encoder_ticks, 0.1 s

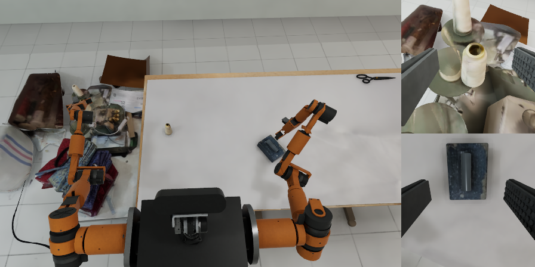R joints 146 -78 -64 -80 -11 130 -64, 516 -477 217, 12 7 -99, 52 -85 0, 71. L joints -128 -77 95 -56 6 47 -26, 803 651 166, 71 29 -64, 37 -93 0, 71. Camera -82 -19 1359, 48 -2 -88, -4 -100 1
3708,1158,1317,1135,1923,3532,1324,71,594,1176,3134,1411,2114,2580,1751,71

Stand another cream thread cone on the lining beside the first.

3708,1158,1317,1135,1923,3532,1324,73,578,1174,3138,1467,2119,2540,1745,65
